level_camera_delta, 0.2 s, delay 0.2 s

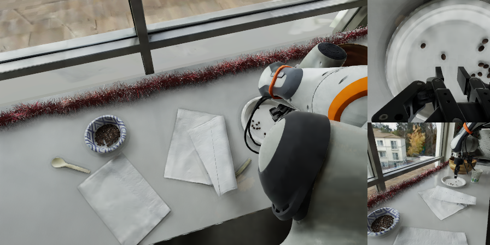R 357 770 414, -1 100 1, -91 -1 -42, 27. Camera 826, 0 89 45, 100 -1 0

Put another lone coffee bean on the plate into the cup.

R502501502499500499499
